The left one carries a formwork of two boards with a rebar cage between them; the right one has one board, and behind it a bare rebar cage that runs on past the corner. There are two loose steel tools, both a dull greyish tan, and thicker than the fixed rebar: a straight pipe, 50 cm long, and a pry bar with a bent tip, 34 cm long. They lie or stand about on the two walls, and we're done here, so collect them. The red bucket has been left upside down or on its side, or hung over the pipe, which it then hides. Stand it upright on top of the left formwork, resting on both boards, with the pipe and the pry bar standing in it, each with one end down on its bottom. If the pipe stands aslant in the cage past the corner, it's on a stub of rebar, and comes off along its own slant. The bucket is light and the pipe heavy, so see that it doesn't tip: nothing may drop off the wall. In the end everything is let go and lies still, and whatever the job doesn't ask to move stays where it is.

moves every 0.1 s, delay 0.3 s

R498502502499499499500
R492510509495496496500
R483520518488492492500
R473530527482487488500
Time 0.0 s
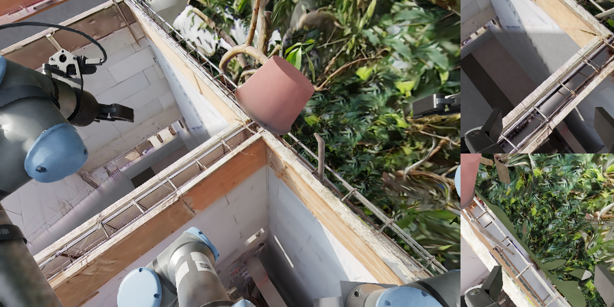C556 R597610340506588546600498491088 L412606354501586550600503492087

R463538531478482484500
R453545534474477479500
R443549534472473475500
R435551533470470471500
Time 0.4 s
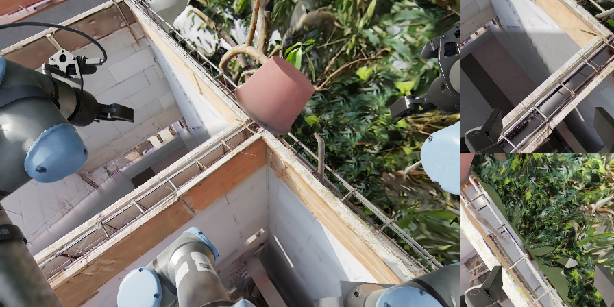C556 R589620347513594530598484507088 L412606354501586550600503492087

R428553528470467468500
R421552524470464465500
R416550518472462464500
R413547513474462464500
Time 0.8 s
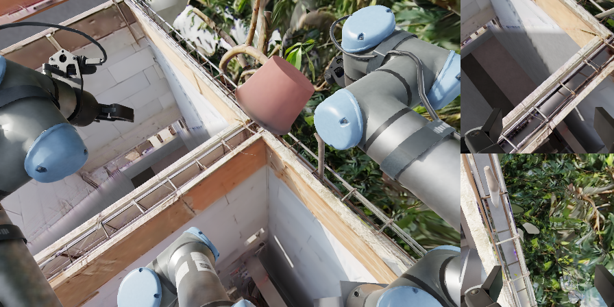C556 R566639358541591506577461550088 L412606354501586550600503492087

R412545507476463464500
R413543502478465465500
R418540497481467467500
R427536493484471471500
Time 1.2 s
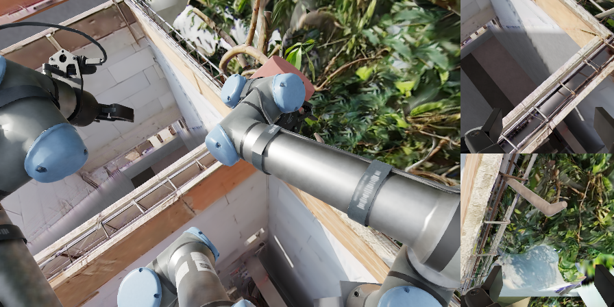C556 R535656362576564509523460589088 L412606354501586550600503492087

R438530491487476476500
R452523491491483482500
R470515494495490489500
R487507497498496495500
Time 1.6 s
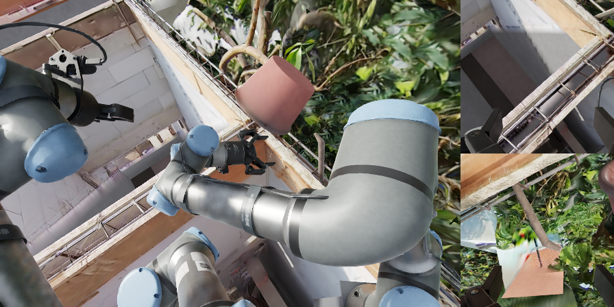C556 R508669359588535531475479595088 L412606354501586550600503492087

R497502500
hold
hold
hold
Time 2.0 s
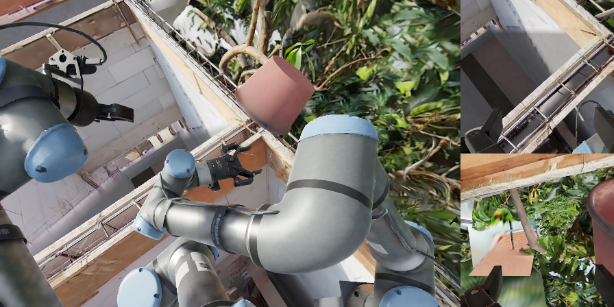C556 R501673357589528537466486593088 L412606354501586550600503492087

R499500503499499499500
R499498509497499494500
R498497519495499489500
R499496528492500483500
R499497536489499480500
R499498541486499477500
R500500544485499476500
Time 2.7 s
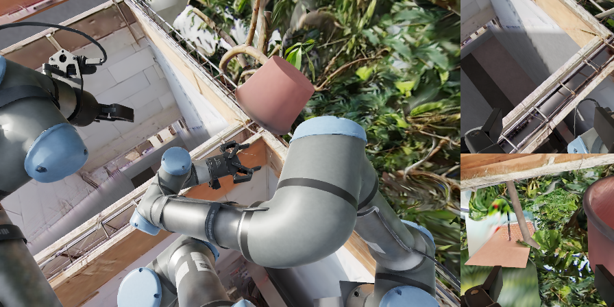C556 R500672363591519537463495593088 L412606354501586550600503492087

R501502544484500477500
R502505541485500479500
R503506537486500482500
R503507528489500486500
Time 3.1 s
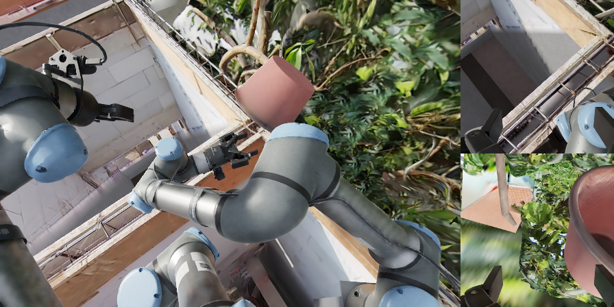C556 R499671378593497537465522591088 L412606354501586550600503492087

R503505518492500491500
R501503508497500496500
R501501503
hold
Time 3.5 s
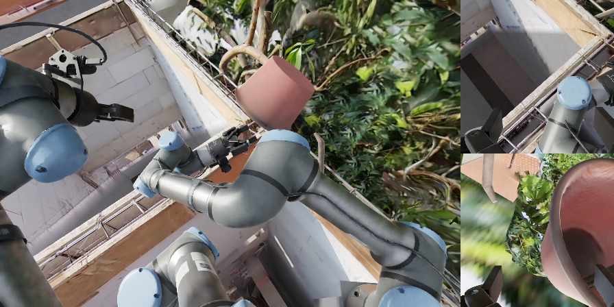C556 R500674389591485538471541586088 L412606354501586550600503492087

hold
hold
hold
R505500501500501500490
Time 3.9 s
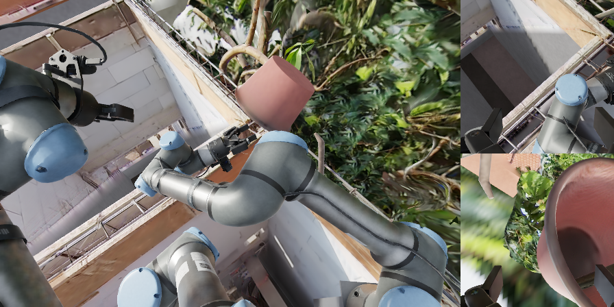C556 R500674390591484538471542586088 L412606354501586550600503492087

R510500503500501500490
R515501504500500500478
R516500504500500500487
R516499504500500501488
R510498503
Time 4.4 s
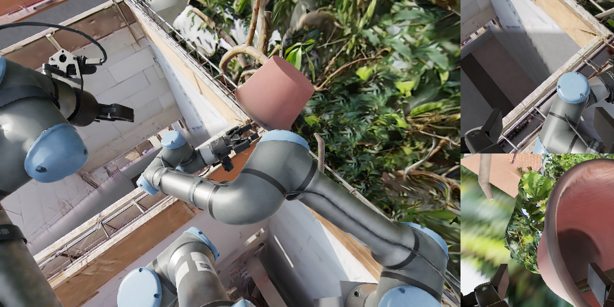C556 R503674391591483537472542586077 L412606354501586550600503492087

R510498503500500501491
R512499504500500500491
R516499505500500500491
R516499505
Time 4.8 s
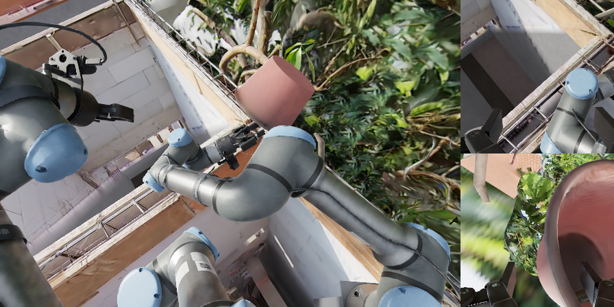C556 R507675392591484538472542586065 L412606354501586550600503492087

R512499503
R513499503
R513499504
R516499505
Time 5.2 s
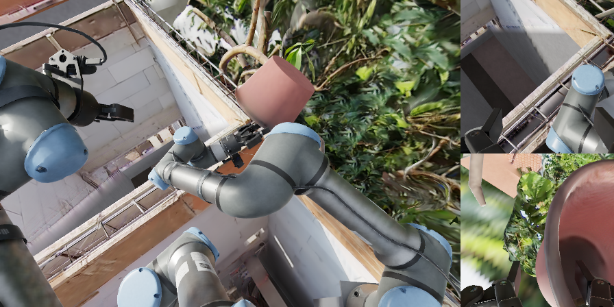C556 R512675394591484538472542586056 L412606354501586550600503492087

R516499505
R514499504
R508499502501500501460
R503498500501500501460
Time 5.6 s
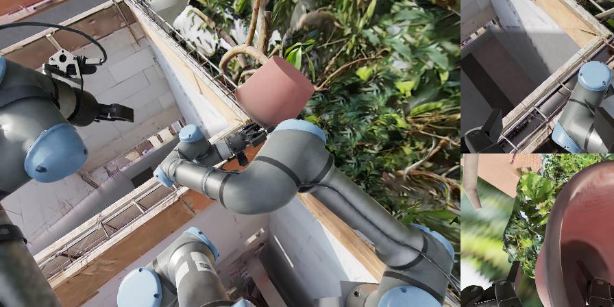C556 R517675396591484538472542586056 L412606354501586550600503492087

R500498499500500501460
R500498500500500500462
R500498499500500500476
R500498499500500500485
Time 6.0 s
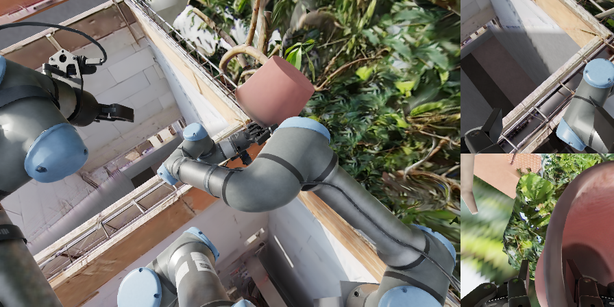C556 R519676396591484538472542586025 L412606354501586550600503492087

R500500499500500500486
R499499500500500500486
hold
hold
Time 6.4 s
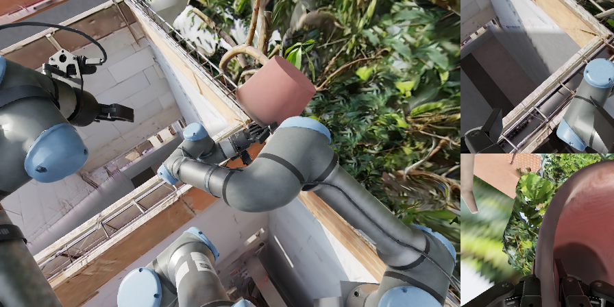C556 R519675396591484538472542586015 L412606354501586550600503492087

hold
hold
R499498501
R499496503
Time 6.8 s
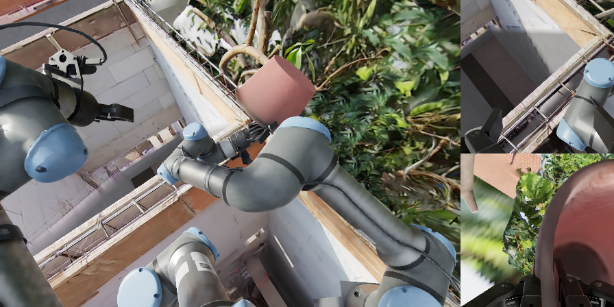C556 R519675396591484538472542586015 L412606354501586550600503492087

R499494505
R499493506
R501491505
R502489504
R505485503
R506480503
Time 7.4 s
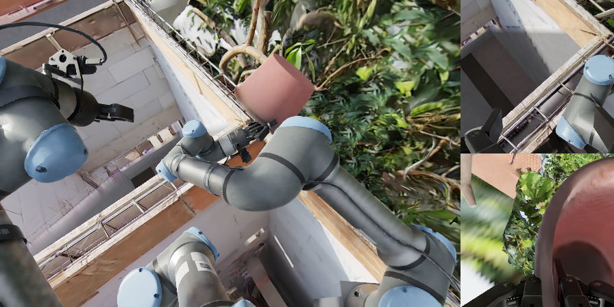C556 R519672398591484537472542586013 L412606354501586550600503492087

R512466504
R516455505
R520447505
R520447506
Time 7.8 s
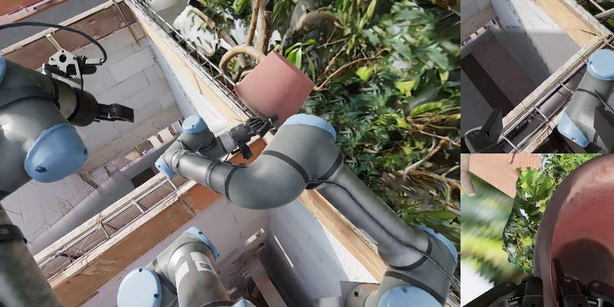C556 R521666399591484538472542586011 L412606354501586550600503492087

R520447506
R520447506
R519447505
R519447506
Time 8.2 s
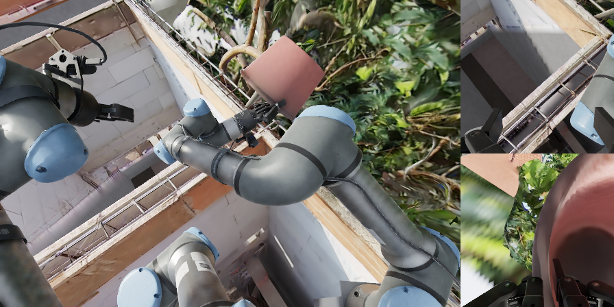C556 R528647402591484538472542586011 L412606354501586550600503492087

R519447506
R520447506
R520447505
R520447506
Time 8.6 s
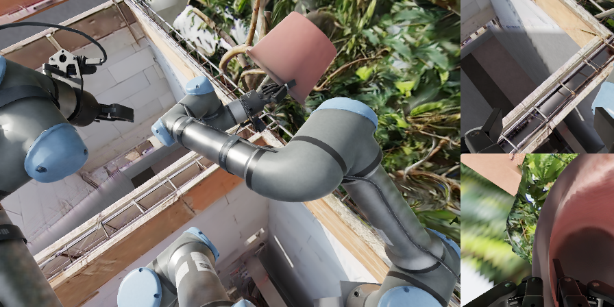C556 R535629404591484538472542586011 L412606354501586550600503492087

R513466503
R506485501
hold
hold
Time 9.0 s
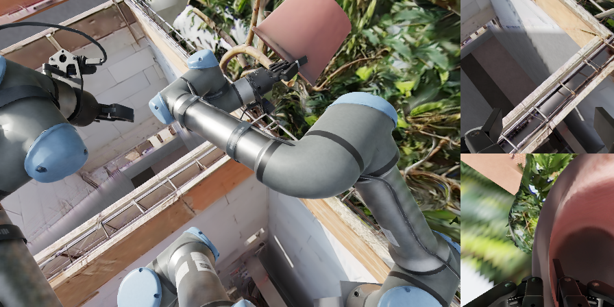C556 R541611406591484538472542586011 L412606354501586550600503492087

hold
R502496496501502501490
R506489487502505503490
R513481473504510507490
R518475459506515512490
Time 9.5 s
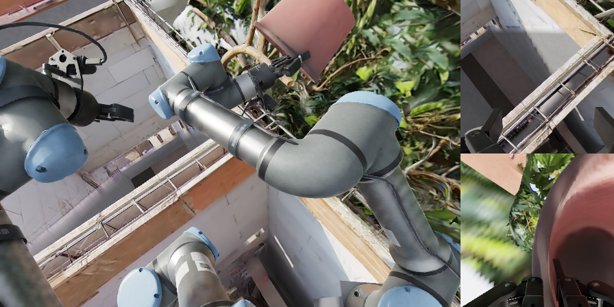C556 R542611406591484537472542586011 L412606354501586550600503492087

R520474447506519518490
R519477438505521524490
R515483434503521530490
R506490435501519536490
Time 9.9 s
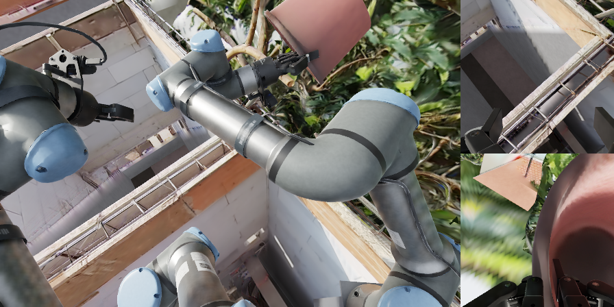C556 R547603393598495521482533593011 L412606354501586550600503492087

R496494440499515541490
R485495447499509544490
R476494456499504545490
R468490464499499543490
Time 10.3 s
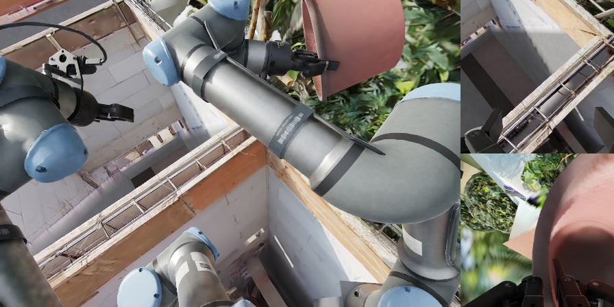C556 R551599370593538497492527596011 L412606354501586550600503492087

R465485472500495540490
R469482478501493533490
R475483484502493526490
R484489491501495516490
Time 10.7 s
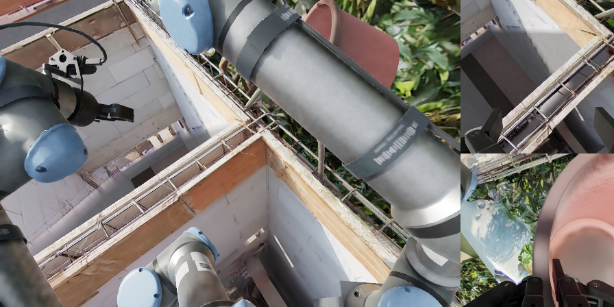C556 R541595355559580493479523595011 L412606354501586550600503492087

R492495497501497507490
R498499500
hold
hold
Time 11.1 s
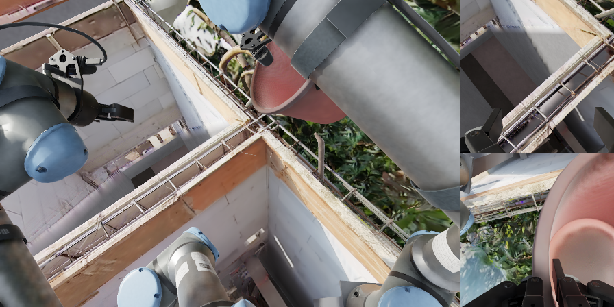C556 R534591351538593497468516593011 L412606354501586550600503492087

hold
R495504502499499501490
R481514505497497504490
R461530510494494508490
R440546515491491512490
